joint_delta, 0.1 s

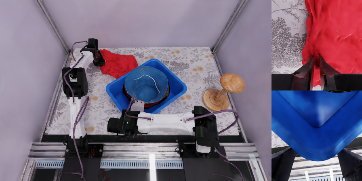R joints 81 107 86 -69 33 89, 113 30 111, 56 -9 -83, -16 -99 0, 80. L joints -1 143 122 -35 1 -27, 589 275 35, 55 -1 -84, 34 -91 24, 9. Camera -123 12 859, 51 2 -86, 0 -100 -2

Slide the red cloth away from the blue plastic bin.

R500500500500500500499 L499489495513500499491
